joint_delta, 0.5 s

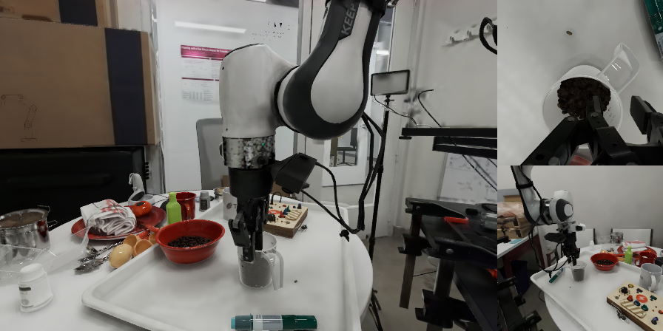R joints 8 33 3 -131 -21 161 29, 491 103 90, -2 -8 -100, -1 100 -8, 32. Camera 335 482 322, 40 -90 -18, -92 -40 1

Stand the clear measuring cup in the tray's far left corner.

R512515489509482514527501
